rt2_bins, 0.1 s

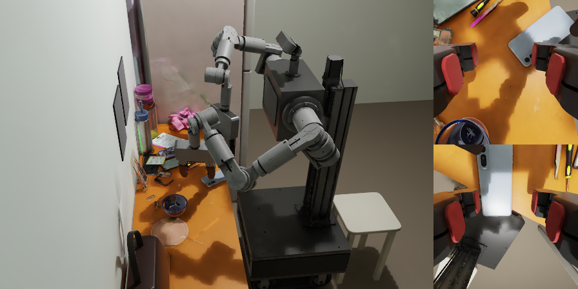R 309 -28 78, 6 3 -100, 46 -89 0, 106. L 430 53 74, -5 -45 -89, -98 21 -5, 106. Camera 493 1561 1273, -8 -82 -56, -99 10 0

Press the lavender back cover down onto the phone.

0 128 124 129 128 128 128 1 126 132 129 128 128 128 1
